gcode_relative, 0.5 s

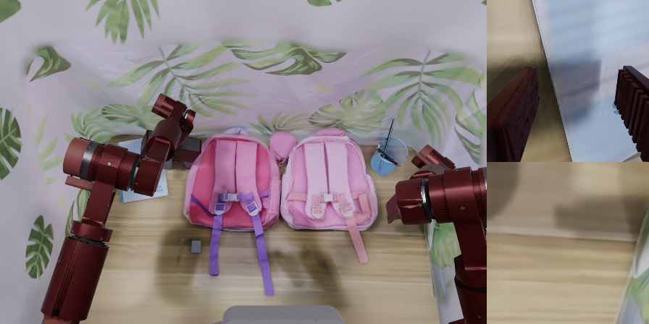R 381 -412 90, 1 -2 -100, 3 -100 2, 92. L 585 313 27, 0 41 -91, -1 91 41, 40. Camera 55 45 1228, 40 1 -92, 0 -100 -1

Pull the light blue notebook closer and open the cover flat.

T2 G91 G1 X0.5 Y0.9 Z-3.7 A0.0 B0.0 C-1.2 S40.0
